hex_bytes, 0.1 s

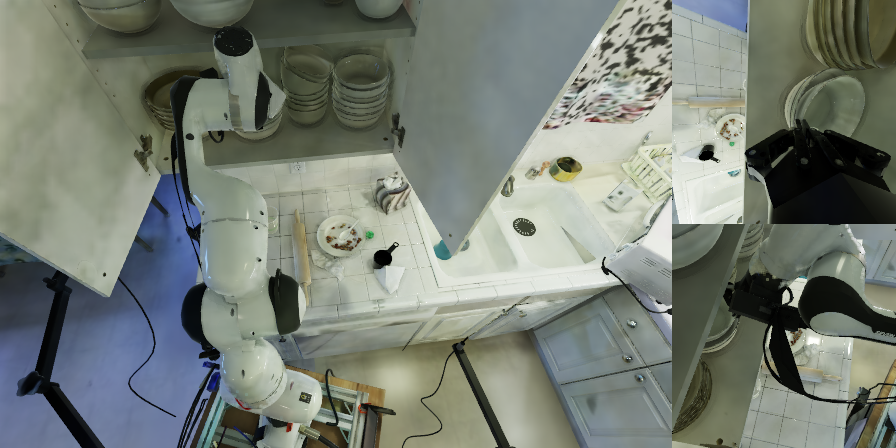R -228 575 751, -13 86 49, -22 -50 83, 3. Camera 1165, 0 83 56, 100 0 0

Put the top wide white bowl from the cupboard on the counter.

7FF81D7B47D77F77FBFFB
